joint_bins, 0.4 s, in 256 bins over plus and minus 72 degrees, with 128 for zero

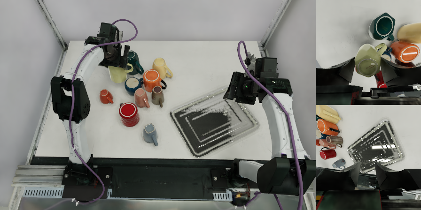R joints -4 69 68 -56 -14 10, 276 -277 198, 55 20 -81, -8 -95 -29, 51. L joints -11 118 108 -47 -1 -5, 487 217 131, 50 -6 -86, -12 -99 0, 81. Camera -182 -6 940, 49 3 -87, 2 -100 -2

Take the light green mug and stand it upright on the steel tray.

126 125 124 132 117 132 140 127 131 152 109 134 123 112
